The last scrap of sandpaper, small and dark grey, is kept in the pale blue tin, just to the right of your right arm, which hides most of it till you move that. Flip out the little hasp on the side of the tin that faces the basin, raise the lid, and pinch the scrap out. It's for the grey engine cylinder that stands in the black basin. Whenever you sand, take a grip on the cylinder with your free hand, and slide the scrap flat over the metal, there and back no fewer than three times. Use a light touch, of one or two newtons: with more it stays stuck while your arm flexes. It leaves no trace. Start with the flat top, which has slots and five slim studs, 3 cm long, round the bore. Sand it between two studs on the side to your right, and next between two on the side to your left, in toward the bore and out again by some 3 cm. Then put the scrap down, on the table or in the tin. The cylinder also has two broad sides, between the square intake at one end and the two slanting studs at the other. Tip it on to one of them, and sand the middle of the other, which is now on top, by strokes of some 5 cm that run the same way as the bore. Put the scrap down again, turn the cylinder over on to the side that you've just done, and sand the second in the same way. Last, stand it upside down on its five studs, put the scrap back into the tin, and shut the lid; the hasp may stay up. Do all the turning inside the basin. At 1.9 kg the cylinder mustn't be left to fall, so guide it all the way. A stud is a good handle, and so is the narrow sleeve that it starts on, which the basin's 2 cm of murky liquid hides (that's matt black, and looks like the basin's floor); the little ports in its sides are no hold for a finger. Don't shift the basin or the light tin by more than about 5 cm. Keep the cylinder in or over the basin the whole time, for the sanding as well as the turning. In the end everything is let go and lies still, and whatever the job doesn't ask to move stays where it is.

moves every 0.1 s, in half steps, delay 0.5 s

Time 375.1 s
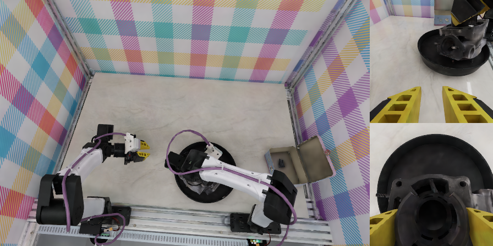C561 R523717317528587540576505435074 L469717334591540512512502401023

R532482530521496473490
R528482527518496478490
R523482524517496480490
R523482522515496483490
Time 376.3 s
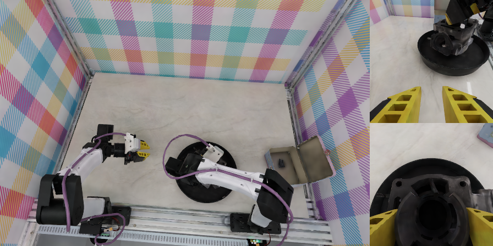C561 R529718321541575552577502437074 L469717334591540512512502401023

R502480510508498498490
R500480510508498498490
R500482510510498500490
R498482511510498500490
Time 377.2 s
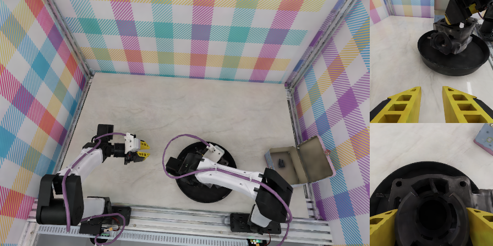C561 R531718321544574552578499437074 L469717334591540512512502401023

R499494506508500500490
R498498502508500500490
R500504500506500501490
R500504500506500501490
R500508498
R499512496504502499490
R501514494
R501516494
R501516494
R503516495
R503516495
R504516497
R504516497
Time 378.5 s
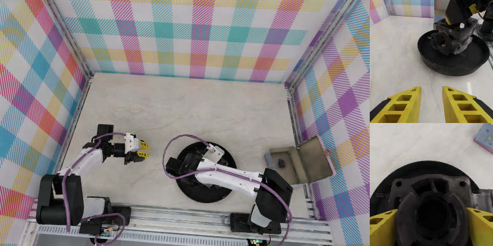C561 R531719321543574552577500436074 L469717334591540512512502401023

R504516497
R504516499
R504514499
R502514500
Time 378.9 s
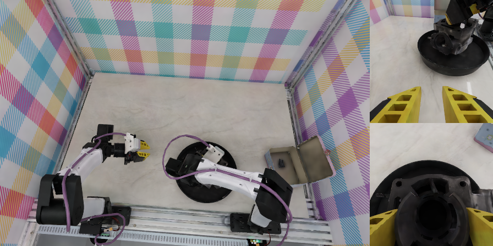C561 R531719321543574552577500436074 L469717334591540512512502401023

R500514498
R500512498
R497512496
R497512496
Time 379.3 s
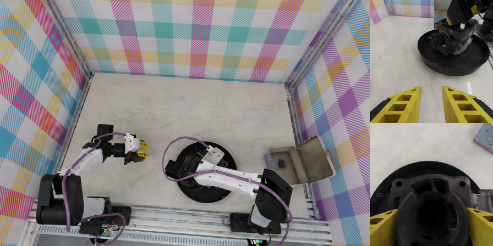C561 R531719321544572554577501437074 L469717334591540512512502401023

R497512496
R497512496
R497512496
R497512496
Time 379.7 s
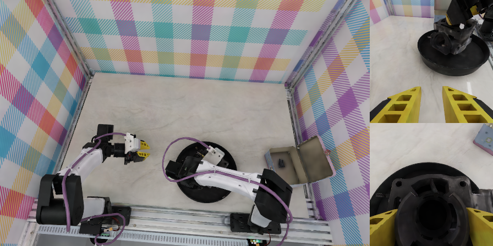C561 R531719321544571555577501436074 L469717334591540512512502401023

R497510496
R497510494
R499508496496500501521
R500504498498500500521
R498502498500500500517
R497502496
R495498493495504505500
R494492489493504507500
R493476487488504511500
R491460487483504516500
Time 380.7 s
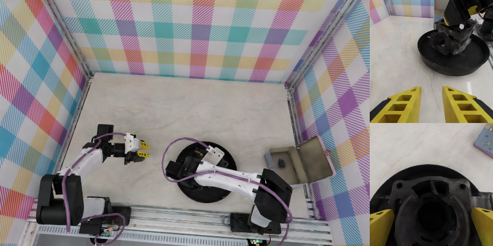C561 R532719322545569557578501438092 L469717334591540512512502401023

R489442488478506523500
R493436485472506526500
R509454504474510525500
R523476526478512521500
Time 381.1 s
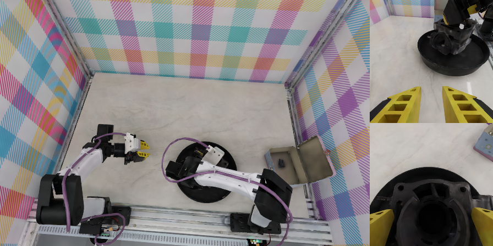C561 R532718322545568558579500438092 L469717334591540512512502401023

R533496544481514518500
R534500548485514519500
R528498552492516524500
R525498554495518525500
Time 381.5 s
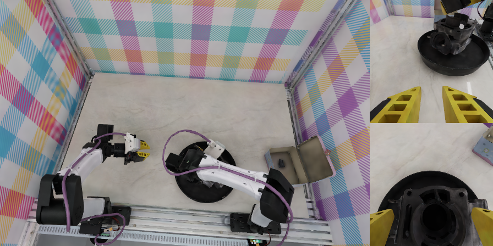C561 R531710324543572554578500437092 L469717334591540512512502401023

R503498538499512527500
R506498540501512526500
R514500542501512526500
R530500551501518526500
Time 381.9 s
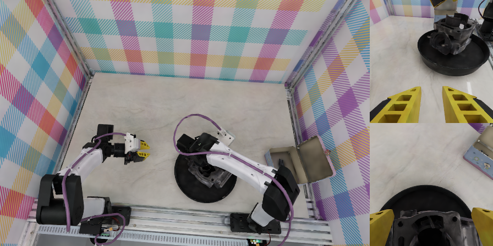C561 R542709332550574545571494430092 L469717334591540512512502401023

R514500540503514526500
R512500538505512526500
R516500542505512526500
R534500550507516523500
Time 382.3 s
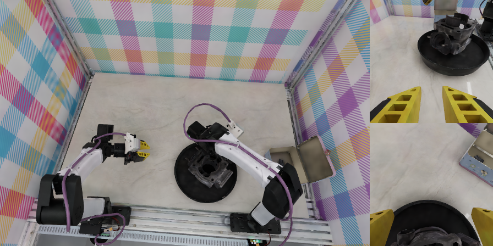C561 R551709339553575540565494425092 L469717334591540512512502401023

R518500541507512523500
R514498542509510523500
R521500545509512523500
R540500549510516522500
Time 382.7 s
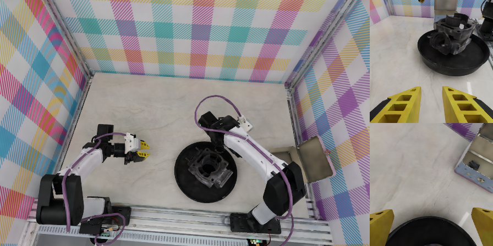C561 R560709344556576534559493419092 L469717334591540512512502401023

R523502542510512522500
R522502541510510520500
R526502542510510520500
R545502544512514520500
